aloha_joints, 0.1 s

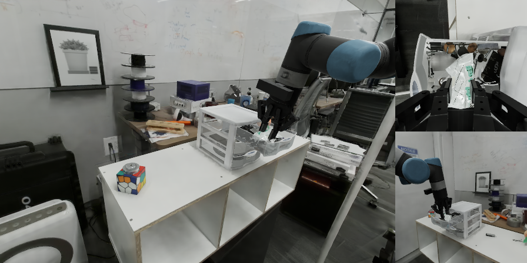R joints -201 -79 111 -131 -86 -109, 573 -62 157, 18 0 -98, 98 -3 18, 26. Camera 288 477 375, 70 -60 -39, -63 -77 7
[-3.512, -1.377, 1.930, -2.294, -1.508, -1.903, 0.31]

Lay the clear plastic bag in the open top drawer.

[-3.505, -1.368, 1.932, -2.302, -1.518, -1.889, 0.47]
